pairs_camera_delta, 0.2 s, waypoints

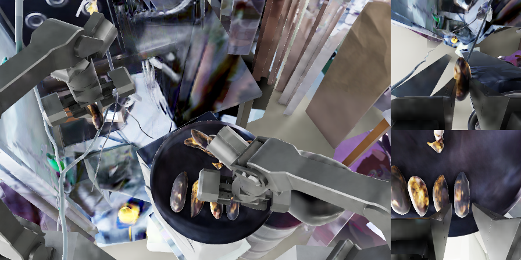R 88 154 786, -15 43 89, 98 16 8, 32. L -222 -39 797, -6 43 90, 88 -41 25, 17. Camera 810, 0 -46 -89

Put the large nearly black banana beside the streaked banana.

R: position x=-32 y=-22 z=-28 rotation rx=-0.1 ry=+2.8 rz=-0.5 grip=+6 | L: position x=+0 y=+0 z=+0 grip=-1
